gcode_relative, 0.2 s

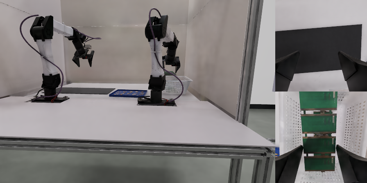R 342 -411 151, 69 -1 -73, 1 -100 2, 79. L 356 235 197, 65 -8 -76, -9 -100 3, 95. Camera -890 -273 226, 98 8 -18, 8 -100 0

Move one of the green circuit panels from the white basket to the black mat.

T1 G91 G1 X-3.5 Y15.6 Z6.1 A0.0 B-0.4 C0.5 S73.0
T2 G91 G1 X1.4 Y-21.2 Z1.0 A-0.2 B1.8 C0.9 S94.6
